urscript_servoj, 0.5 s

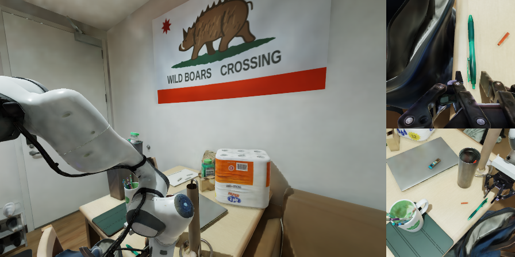R joints -46 37 19 -117 21 129 37, 482 -134 32, -8 58 -81, 99 11 -2, 35. Camera 224 -624 575, 74 66 -11, 67 -75 -2
servoj([-0.7960, 0.6540, 0.3252, -2.0356, 0.3747, 2.2508, 0.6396])
rq_move(156)

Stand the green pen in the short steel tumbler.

servoj([-0.7887, 0.6870, 0.3244, -2.0312, 0.3753, 2.3016, 0.6283])
